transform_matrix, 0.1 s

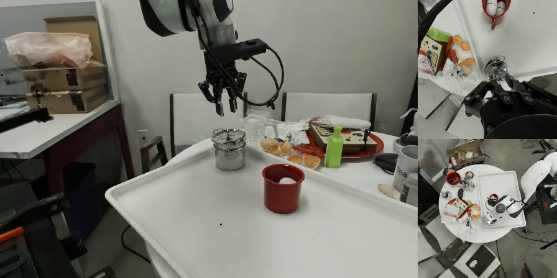R 661 153 181, 10 -4 -99, -95 30 -10, 32. Camera 158 -363 403, 59 70 -39, 75 -66 -6
matrix: -0.305 -0.948 0.097 0.661 -0.952 0.302 -0.042 0.153 0.010 -0.105 -0.994 0.181; gripper: 0.032

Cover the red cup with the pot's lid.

matrix: -0.306 -0.948 0.084 0.668 -0.952 0.302 -0.059 0.161 0.030 -0.098 -0.995 0.172
